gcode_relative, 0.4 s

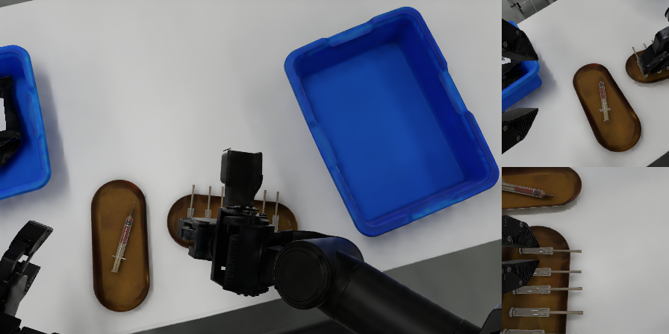R 371 58 23, 30 28 -91, -28 -89 -37, 15. L 380 261 170, 48 -19 -86, -66 57 -50, 58. Camera 255 -4 1021, 18 -5 -98, -25 -97 0

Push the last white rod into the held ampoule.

T1 G91 G1 X1.0 Y-0.1 Z18.0 A0.0 B-0.2 C0.0 S14.4
T2 G91 G1 X-0.5 Y-0.1 Z-0.2 A-0.1 B0.1 C0.0 S59.5
